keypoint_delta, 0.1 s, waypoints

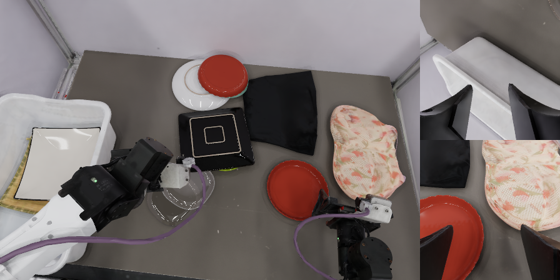R 341 690 154, 23 20 95, 97 2 -24, 89. L -192 598 211, -11 81 58, 6 59 -81, 49. Camera 770, 0 91 41, 100 -1 0

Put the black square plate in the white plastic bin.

R500500500500499500500500500 L563515501486490524478469518
